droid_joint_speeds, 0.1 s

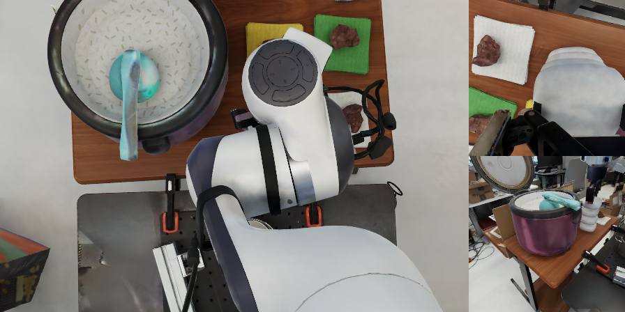R joints -69 6 64 -146 -22 150 -3, 457 -45 139, 2 -10 -99, -29 95 -10, 70. Camera 328 50 1003, 7 -2 -100, 0 -100 2

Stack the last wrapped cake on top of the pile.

[-0.01, -0.01, 0.01, 0.00, 0.03, 0.01, -0.01, 0.00]
